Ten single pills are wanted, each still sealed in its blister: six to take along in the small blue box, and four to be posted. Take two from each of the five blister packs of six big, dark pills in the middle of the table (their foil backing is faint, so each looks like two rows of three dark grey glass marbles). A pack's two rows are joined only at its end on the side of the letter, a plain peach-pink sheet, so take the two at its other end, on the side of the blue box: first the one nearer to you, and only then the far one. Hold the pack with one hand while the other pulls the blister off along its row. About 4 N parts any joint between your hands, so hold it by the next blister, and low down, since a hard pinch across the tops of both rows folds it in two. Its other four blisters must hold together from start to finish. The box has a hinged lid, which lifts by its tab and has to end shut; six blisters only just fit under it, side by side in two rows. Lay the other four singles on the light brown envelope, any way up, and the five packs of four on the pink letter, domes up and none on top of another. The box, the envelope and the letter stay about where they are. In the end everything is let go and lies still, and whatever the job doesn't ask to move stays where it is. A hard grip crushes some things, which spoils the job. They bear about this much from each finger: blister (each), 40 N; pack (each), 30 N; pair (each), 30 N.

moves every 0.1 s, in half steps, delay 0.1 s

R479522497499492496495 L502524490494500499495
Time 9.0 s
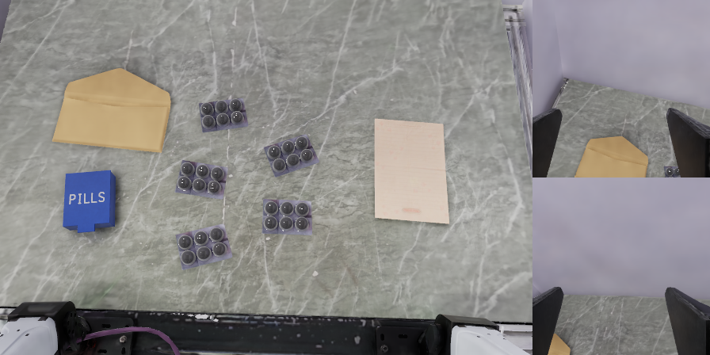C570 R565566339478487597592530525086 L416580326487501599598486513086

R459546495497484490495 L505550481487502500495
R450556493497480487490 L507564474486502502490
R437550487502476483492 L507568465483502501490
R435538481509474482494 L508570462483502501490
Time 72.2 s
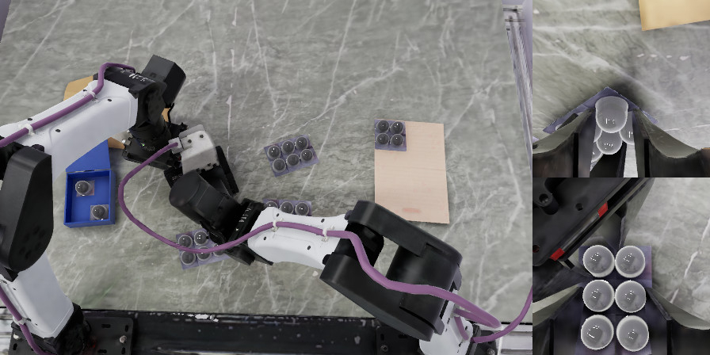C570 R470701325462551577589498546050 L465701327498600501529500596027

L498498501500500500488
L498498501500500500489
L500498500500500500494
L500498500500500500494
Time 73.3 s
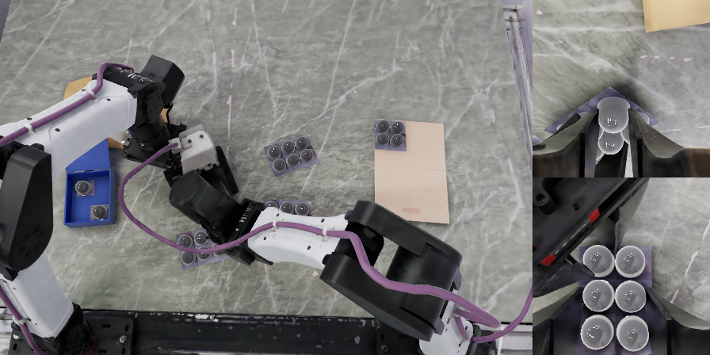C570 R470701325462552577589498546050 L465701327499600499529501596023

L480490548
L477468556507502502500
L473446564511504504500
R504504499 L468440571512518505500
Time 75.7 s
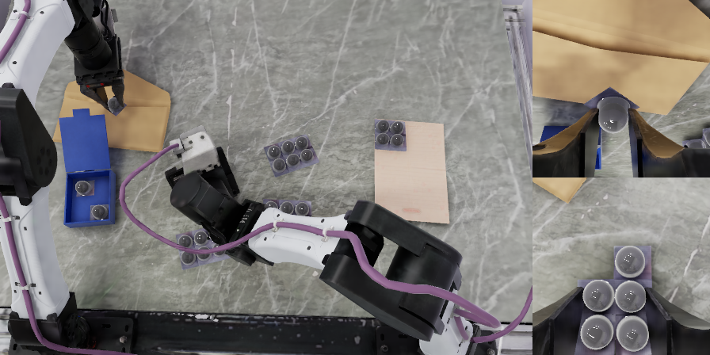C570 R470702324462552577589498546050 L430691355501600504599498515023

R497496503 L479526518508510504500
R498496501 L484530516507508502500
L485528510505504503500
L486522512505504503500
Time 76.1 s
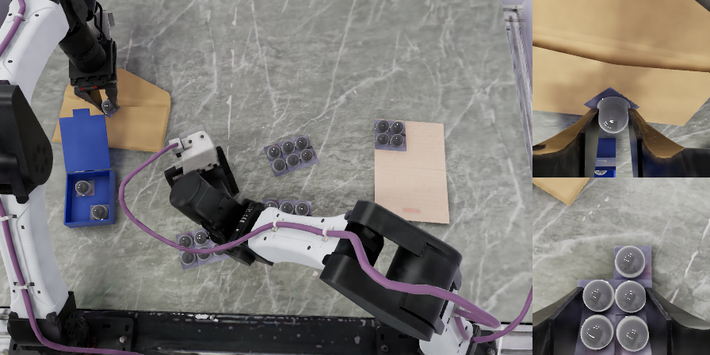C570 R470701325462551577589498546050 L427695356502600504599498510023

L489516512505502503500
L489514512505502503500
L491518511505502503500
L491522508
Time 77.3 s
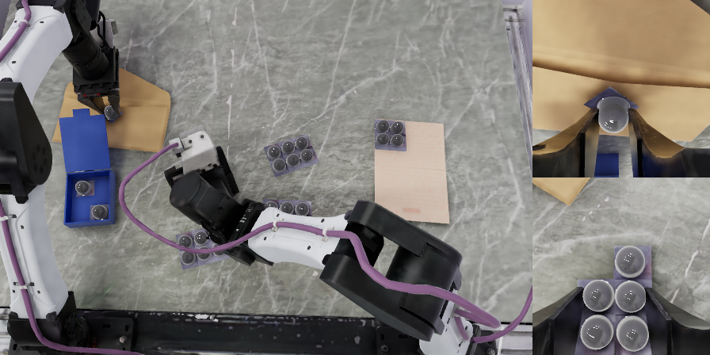C570 R470701325462551577589498546050 L426700356502600506600498510023

L494500505
L497500503
hold
hold
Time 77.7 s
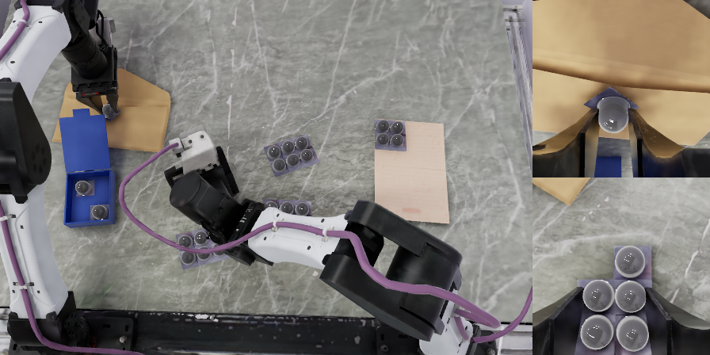C570 R470701325462551577589498546050 L425700357500600507600499510023

hold
hold
L502498499500500500514
L502498499500500500510
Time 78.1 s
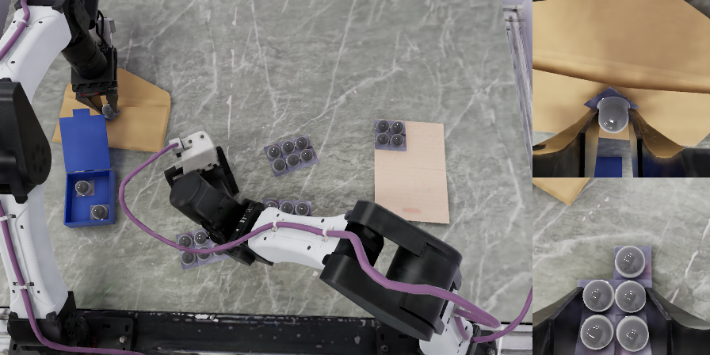C570 R470701325462551577589498546050 L425700357500600507600499510024

L500498500500500500508
hold
hold
hold
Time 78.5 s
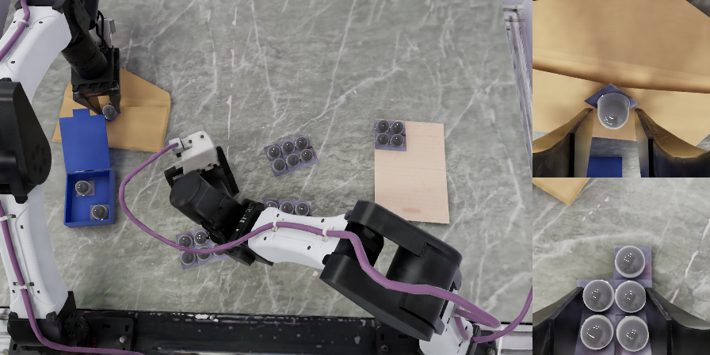C570 R470701325462551577589498546050 L425700356500600507600499510034

L501486502
L501472502
L501450504
L499428508
L530412511
L562410503
L585432481499496498500
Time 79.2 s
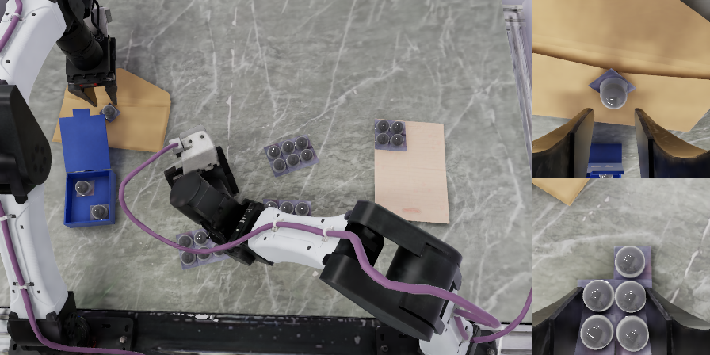C570 R470701325462551577589498546050 L426692359500600509600499510034

L604450465496492498500
L603462458496488498500
L592460451497478497500
L586458447497468497500
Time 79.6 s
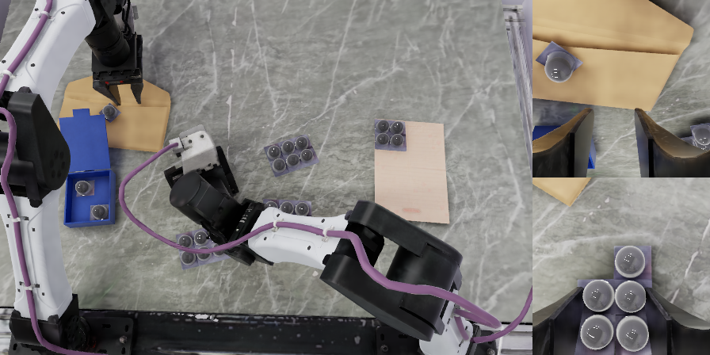C570 R470701325461551577589499546050 L440689355500600506600500509034

L582458442497462497500
L582462439497460497500
L583468434497460497500
L580470433497460497500
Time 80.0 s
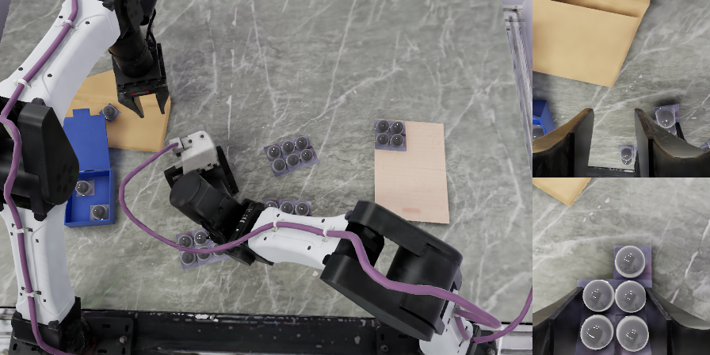C570 R470701325461551577589499546050 L451687347499600503598500521034

L580474433499460496500
L578478435502460496500
L574482436501462494500
L558482457503470495500
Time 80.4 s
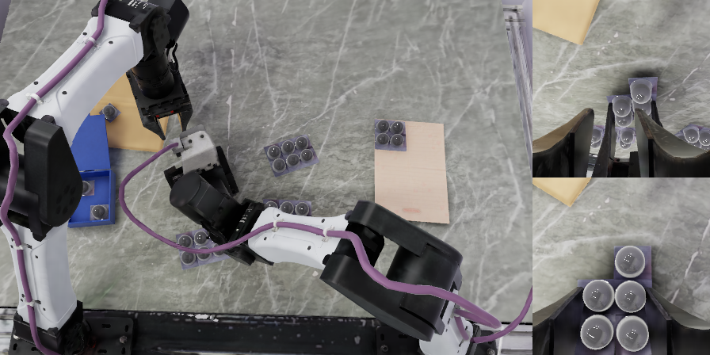C570 R470701325461551577589499546050 L462686336497600499594503535034

L547494471505478493500
L537506479505484493500
L533514477503488495500
L531510481505492493500
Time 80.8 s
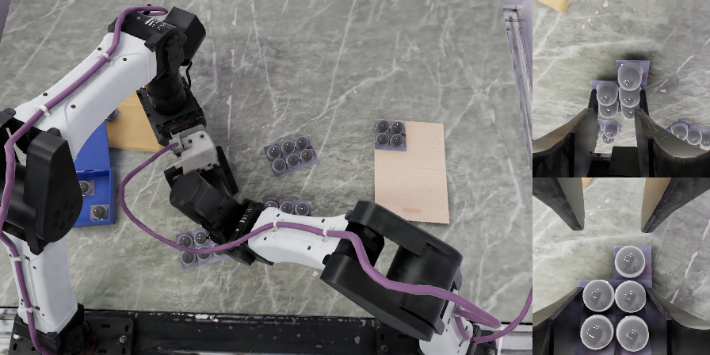C570 R470701325461551577589499546050 L467689330496600498590504543034

L529504491506494492500
L522502498506494492500
L520498502506494492500
L517498502506496492500
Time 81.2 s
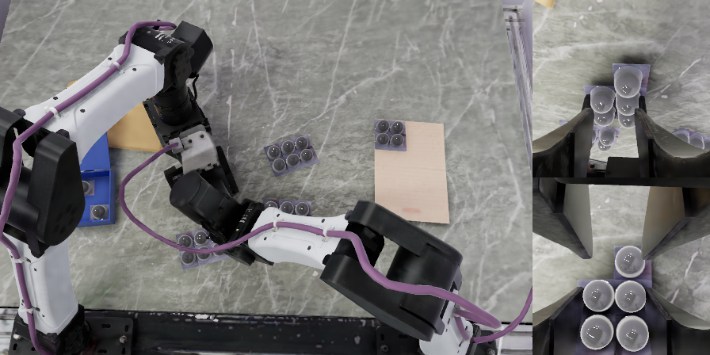C570 R470701325461551577589499546050 L468693329497600499590504543034

L516498500505496493500
L516500500505496493500
L516500500503496495500
L516498497503496495500
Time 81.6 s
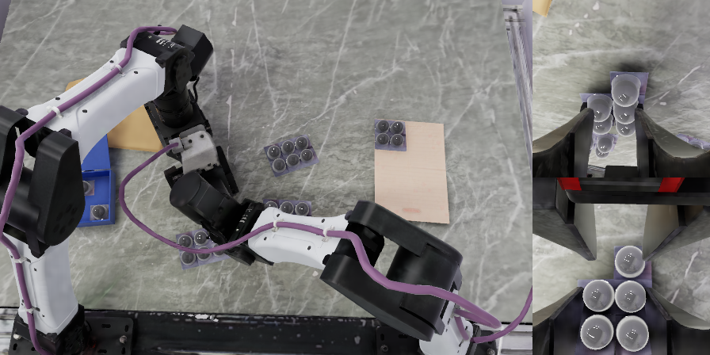C570 R470701325461551577589499546050 L469695329497600500590503544034

L516494497503496495500
L515492496502496496500
L515490496502496496500
L515488496501496494500
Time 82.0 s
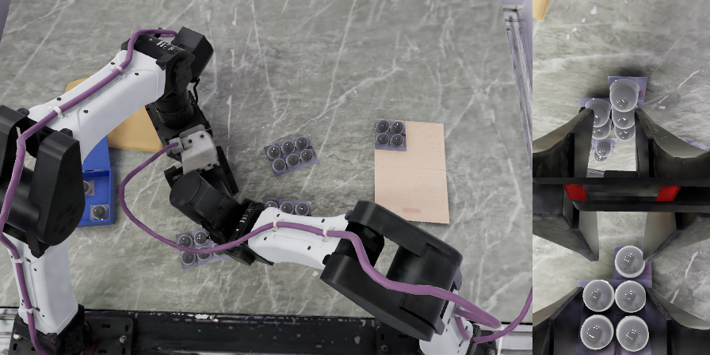C570 R470701325461551577589499546050 L469695329497600500590502544034

L515488496501498494500
L515488496
L510488497
L507490499
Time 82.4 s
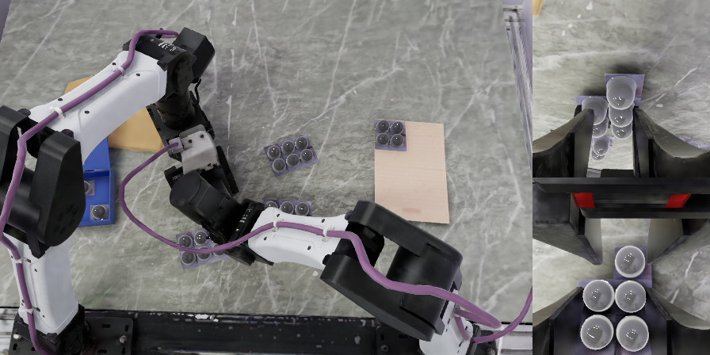C570 R470701325461551577589499546050 L470695329498600500590502544034

L503492500
L498496501
hold
hold
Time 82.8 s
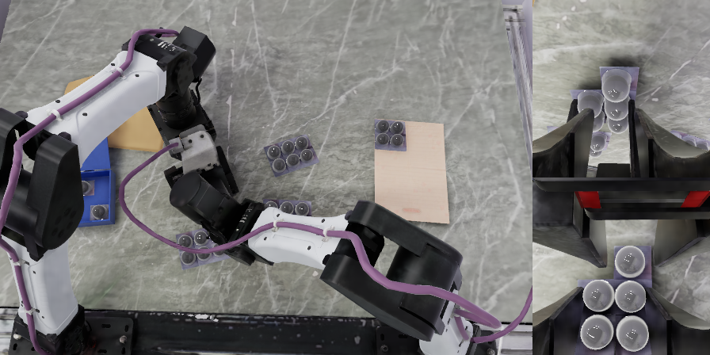C570 R470701325461551577589499546050 L471694329500600501589500545034

hold
L498512501
L500524503
L500538503
L500550500
L500548500
L500542503
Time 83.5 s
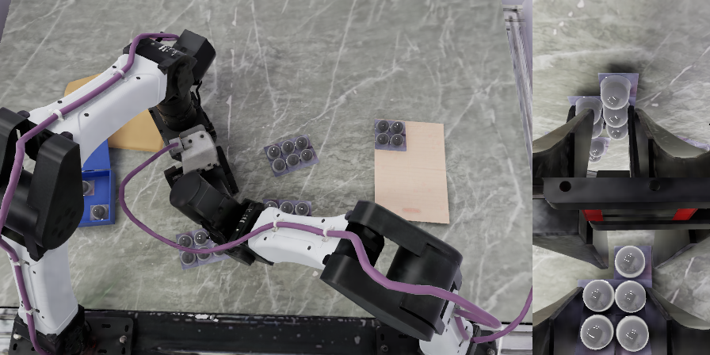C570 R470701325461551577589499546050 L471696329500600502589499545034

L500534503
L500532500
L497530497495500504500
L496528495495500504500
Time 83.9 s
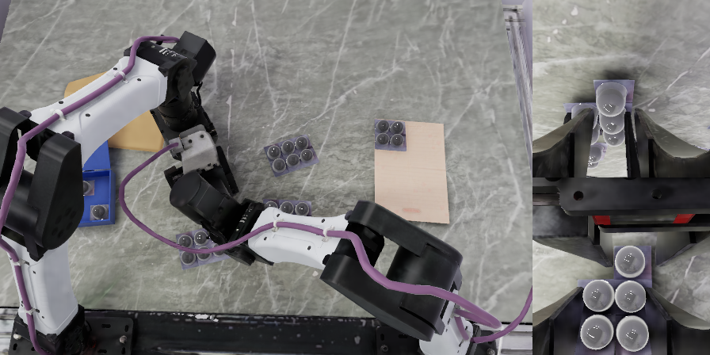C570 R470701325461551577589499546050 L471697330501600504589497545034

L495528494494500505500
L496528493494500505500
L498526494494500505494
L498524494494500502494
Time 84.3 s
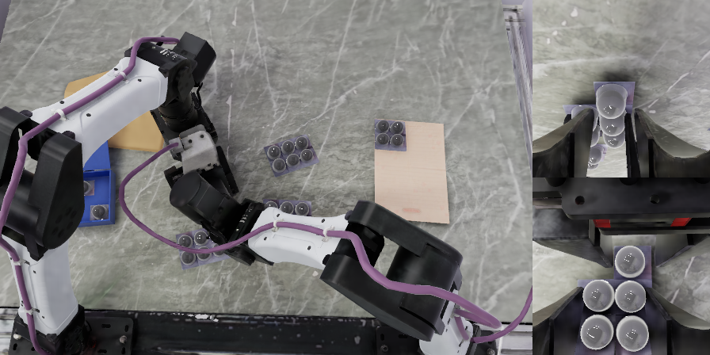C570 R470701325461551577589499546050 L471698330501600503589498545033

L498522494494500502488
L499520496494500502488
L497512497497500503488
L499508498498500501490
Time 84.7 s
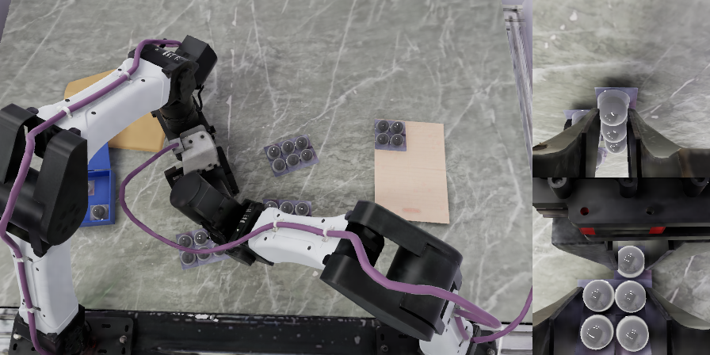C570 R470701324462552577589498546050 L471700329501600501589499545022

R497496503 L497504500500500503494
R497496503 L497504500500500503494
R497498503 L497504500500500503494
R497496503 L497504500500500503504
